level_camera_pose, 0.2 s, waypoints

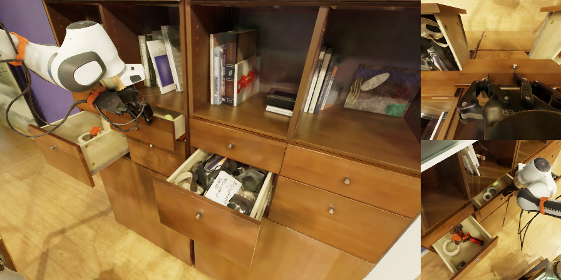R -245 351 683, 19 92 33, -88 1 48, 67. Camera 320, 1 53 85, 100 -2 0
R439588421519592533412501548067

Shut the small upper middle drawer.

R445587433520590538412500547067
